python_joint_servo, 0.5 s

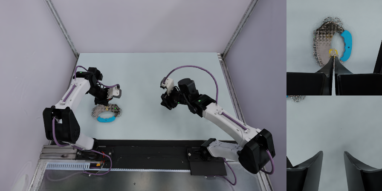R joints 34 67 49 -20 -18 -14, 252 -80 175, 45 68 -59, 84 -54 1, 41. L joints -4 87 69 -71 26 83, 253 244 130, -1 -45 -89, -100 -3 2, 1. Camera -171 14 939, 51 2 -86, 2 -100 -2
right.servo_j([0.593, 1.174, 0.859, -0.343, -0.318, -0.244])
right.gripper.move(0.041)
left.servo_j([-0.073, 1.510, 1.207, -1.244, 0.450, 1.451])
left.gripper.move(0.001)

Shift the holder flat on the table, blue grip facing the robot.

right.servo_j([0.555, 1.119, 0.830, -0.376, -0.339, -0.261])
right.gripper.move(0.042)
left.servo_j([-0.127, 1.496, 1.178, -1.217, 0.417, 1.421])
left.gripper.move(0.000)
